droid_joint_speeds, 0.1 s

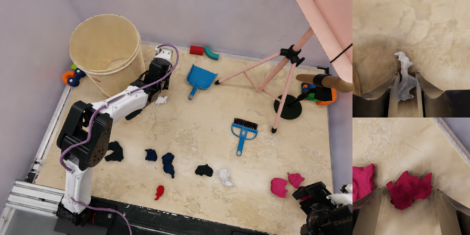R joints -41 57 12 4 -2 0, 190 -465 27, 58 -49 -65, -65 -76 0, 73. L joints -19 133 92 0 -17 -8, 564 154 20, 78 2 -63, -2 -100 -5, 22. Camera 147 10 755, 32 6 -94, 19 -98 0

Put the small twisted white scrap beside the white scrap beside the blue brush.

[-0.01, -0.16, 0.14, -0.31, -0.02, -0.01, 0.18, -0.04, -0.16, 0.20, -0.35, -0.03, -0.04, 0.80]
